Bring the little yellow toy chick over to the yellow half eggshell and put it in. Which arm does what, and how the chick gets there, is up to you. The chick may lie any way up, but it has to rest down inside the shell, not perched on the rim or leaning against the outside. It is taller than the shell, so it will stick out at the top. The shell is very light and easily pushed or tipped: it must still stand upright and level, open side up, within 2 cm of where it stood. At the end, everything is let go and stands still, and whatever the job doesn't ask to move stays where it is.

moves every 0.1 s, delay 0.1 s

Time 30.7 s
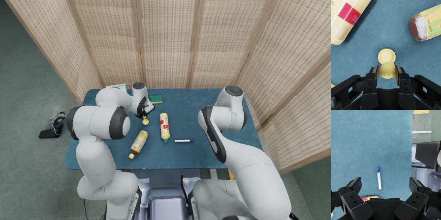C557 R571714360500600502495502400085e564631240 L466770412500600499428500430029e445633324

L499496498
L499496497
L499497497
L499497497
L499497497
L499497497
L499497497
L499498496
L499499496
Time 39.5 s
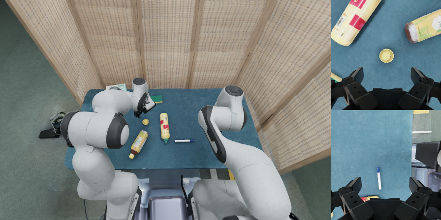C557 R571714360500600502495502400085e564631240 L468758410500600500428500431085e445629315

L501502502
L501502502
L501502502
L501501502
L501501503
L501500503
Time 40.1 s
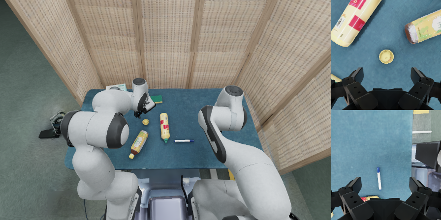C557 R571714360500600502495502400085e564631240 L468758410500600500428500431085e445629315

L501500503
L501499502
L500500502
hold
hold
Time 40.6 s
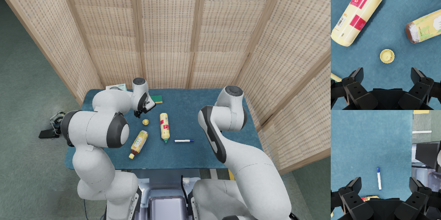C557 R571714360500600502495502400085e564631240 L468758410500600500428500431085e445629315

hold
hold
hold
hold
hold
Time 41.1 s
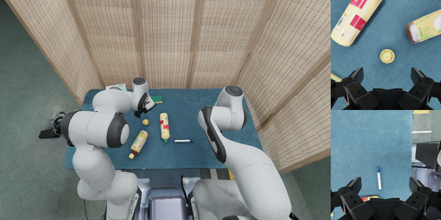C557 R571714360500600502495502400085e564631240 L468758410500600500428500431085e445629316

hold
hold
hold
hold
hold
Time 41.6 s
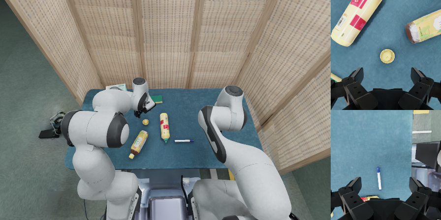C557 R571714360500600502495502400085e564631240 L468758410500600500428500431085e445629316

done
